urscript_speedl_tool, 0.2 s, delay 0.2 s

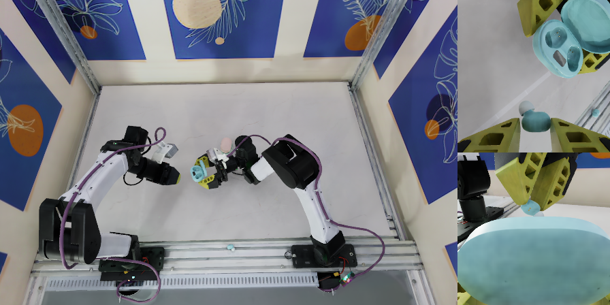R -113 876 436, -94 3 -35, -35 2 94, 58. L -184 838 405, 61 79 7, 73 -53 -43, 20. Camera 961, -1 86 52, 100 1 0

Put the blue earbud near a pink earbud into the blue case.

speedl(in_tool([0.000, 0.000, 0.000, 0.00, 0.00, 0.00]), a=5) # right
rq_move(206) # right
speedl(in_tool([0.023, 0.045, -0.016, -0.11, -0.21, -0.64]), a=5) # left
rq_move(212) # left
